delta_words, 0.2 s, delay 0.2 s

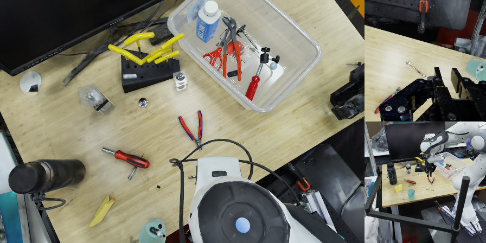R 66 525 -120, 6 98 -20, -72 -9 -69, 22. Camera 746, 0 99 16, 100 0 0

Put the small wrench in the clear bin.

R right 1 down 67 away 27 tipaway 4 ccw 21 tipleft 5 close 2
